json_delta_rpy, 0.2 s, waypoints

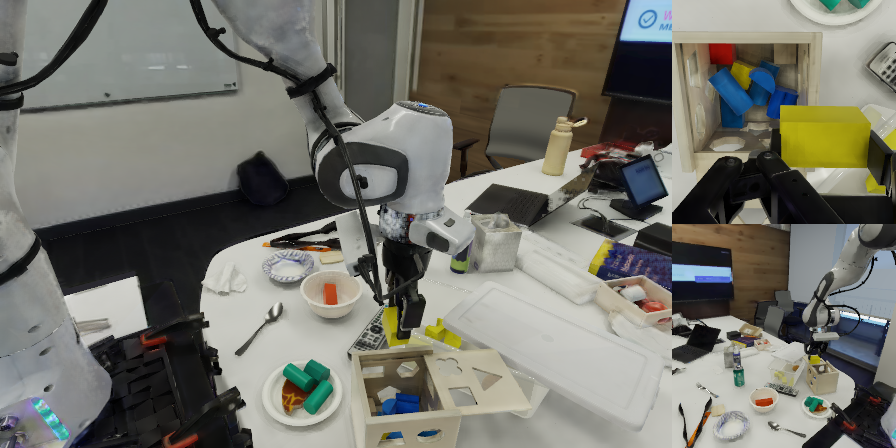R 492 -123 209, -1 1 -100, 42 91 1, 60. Camera 137 -514 651, 46 76 -45, 86 -51 0

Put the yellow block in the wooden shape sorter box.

{"arm": {"position": {"x": -4.0, "y": -49.8, "z": 1.9}, "rotation": {"roll": -0.8, "pitch": -0.6, "yaw": 0.5}, "grip": 0.22}}
